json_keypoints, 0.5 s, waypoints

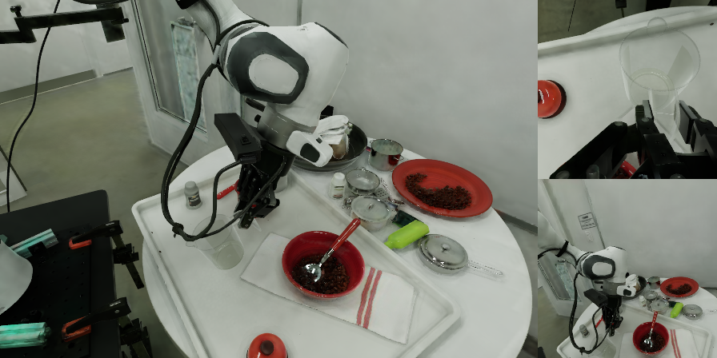R 442 -75 164, -44 -1 -90, 6 100 -4, 24. Camera 308 -486 587, 33 72 -61, 91 -42 0
{"arm": {"points": [495.6, -73.5, 271.1, 440.9, -96.4, 164.5, 443.5, -52.8, 162.8]}}

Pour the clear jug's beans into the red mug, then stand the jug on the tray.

{"arm": {"points": [495.3, -108.1, 225.7, 427.1, -145.6, 133.8, 420.2, -126.8, 133.4]}}
